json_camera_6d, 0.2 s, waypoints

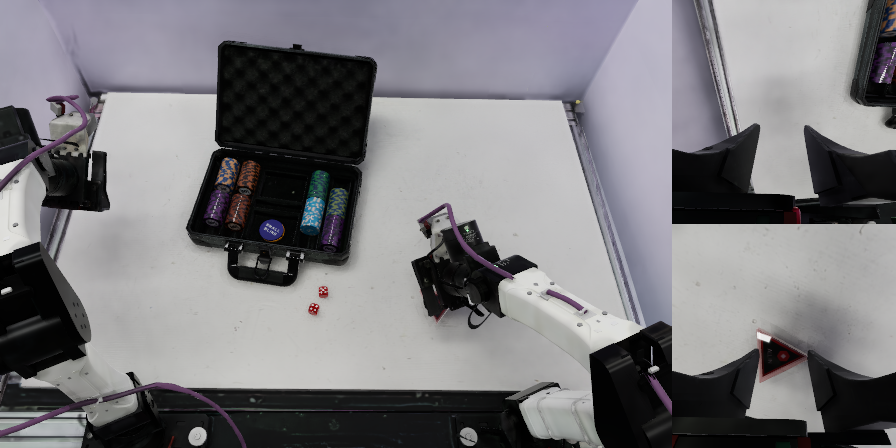R 196 131 994, -19 7 98, 93 -30 20, 60. L -439 -43 960, 6 -4 100, 99 9 -6, 58. Camera 954, 1 -52 -85
{"right": {"position": [0.196, 0.131, 0.994], "rotation": [-0.311, -0.951, 0.007, 0.931, -0.303, 0.204], "gripper": 0.060}, "left": {"position": [-0.439, -0.043, 0.960], "rotation": [0.089, -0.995, -0.050, 0.994, 0.092, -0.056], "gripper": 0.058}}

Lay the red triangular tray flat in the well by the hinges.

{"right": {"position": [0.152, 0.065, 0.961], "rotation": [-0.303, -0.950, -0.072, 0.934, -0.311, 0.176], "gripper": 0.019}, "left": {"position": [-0.439, -0.043, 0.960], "rotation": [0.089, -0.995, -0.049, 0.994, 0.091, -0.056], "gripper": 0.057}}
